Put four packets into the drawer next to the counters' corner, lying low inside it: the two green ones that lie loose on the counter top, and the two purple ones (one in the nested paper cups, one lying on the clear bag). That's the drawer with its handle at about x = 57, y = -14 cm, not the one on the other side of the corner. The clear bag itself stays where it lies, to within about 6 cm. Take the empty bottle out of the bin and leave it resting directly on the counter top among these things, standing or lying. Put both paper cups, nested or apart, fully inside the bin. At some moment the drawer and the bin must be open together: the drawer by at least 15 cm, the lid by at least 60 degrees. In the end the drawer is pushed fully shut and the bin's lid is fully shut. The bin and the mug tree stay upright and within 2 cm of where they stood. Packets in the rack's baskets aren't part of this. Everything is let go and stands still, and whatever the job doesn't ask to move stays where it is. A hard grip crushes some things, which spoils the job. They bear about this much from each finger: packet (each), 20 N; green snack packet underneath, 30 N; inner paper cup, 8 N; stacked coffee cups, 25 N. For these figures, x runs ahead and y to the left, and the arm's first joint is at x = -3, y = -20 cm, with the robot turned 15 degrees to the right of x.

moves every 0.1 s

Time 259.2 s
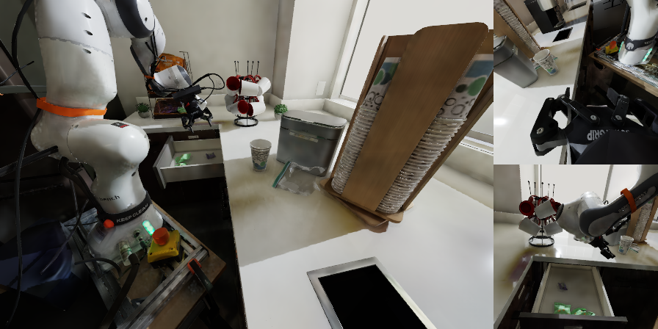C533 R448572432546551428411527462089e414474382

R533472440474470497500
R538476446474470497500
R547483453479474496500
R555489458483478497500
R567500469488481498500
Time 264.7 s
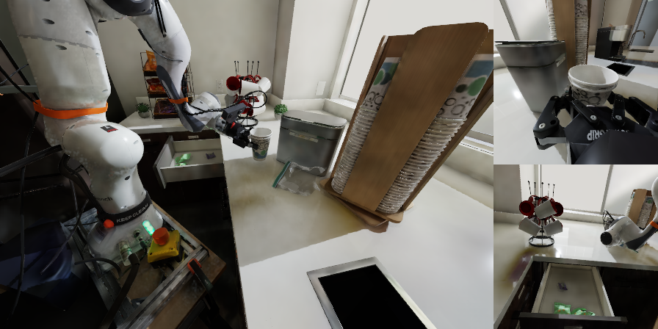C533 R519573400583520448446503416076e425468368

R491490494496502501490
R492494494496502501490
R493494495496502501490
R494493496496502501490
R495494498497502501490
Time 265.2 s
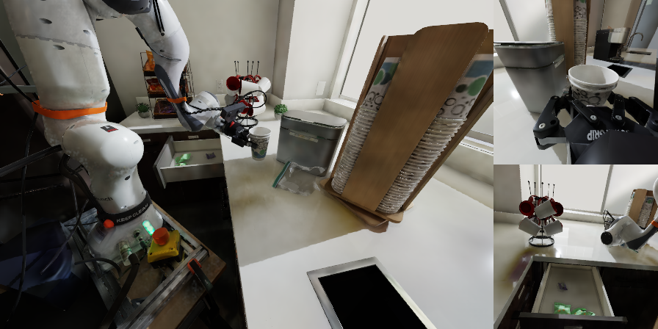C533 R518572399583519447446501416076e425467367

R496495499
R498497500
hold
hold
hold
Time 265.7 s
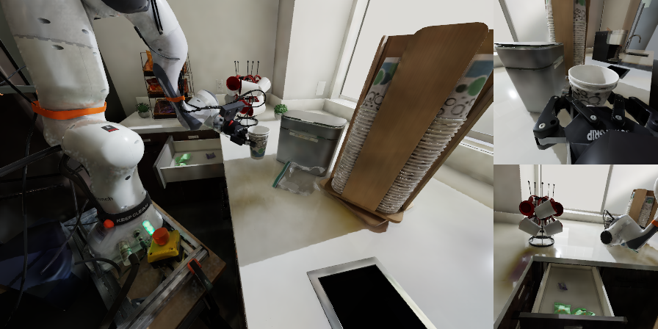C533 R517570399582519446445499416076e424467367

hold
hold
hold
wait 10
R488499512502501502490
R476496522504502503490
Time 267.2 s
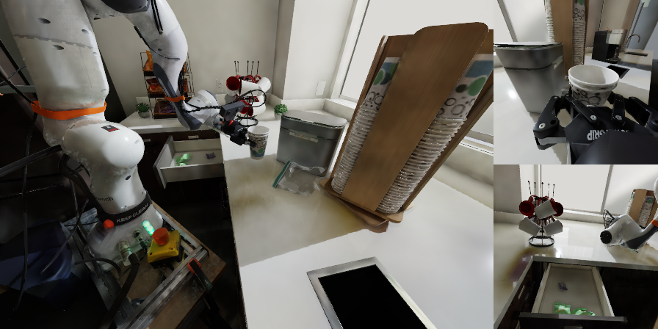C533 R516571399581520445444500417076e423467367

R458491538506503506490
R445486549508504507490
R437480554508505507490
R435478555508505507490
R435480553508505508490
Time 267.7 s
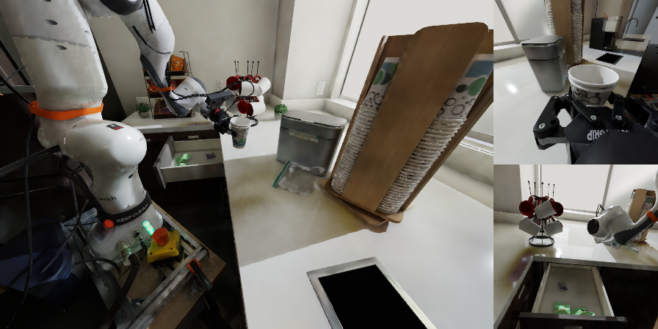C533 R494567418576534445440504420076e418467368

R437483552508506508490
R438489552508506508490
R438495553507507508490
R438505555509509510490
R438513556512511513490
